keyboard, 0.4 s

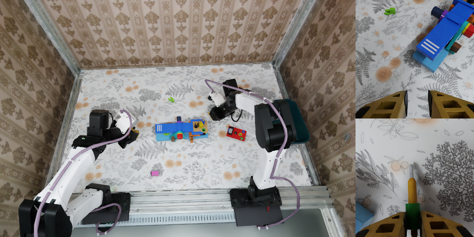R 157 909 530, -37 91 19, 79 20 58, 13. L -199 789 393, 54 67 51, 69 0 -72, 21. Camera 939, -2 87 49, 100 2 0

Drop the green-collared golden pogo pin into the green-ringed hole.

R> a4 r25 s12 k10 e12 j3 x13 L> x1
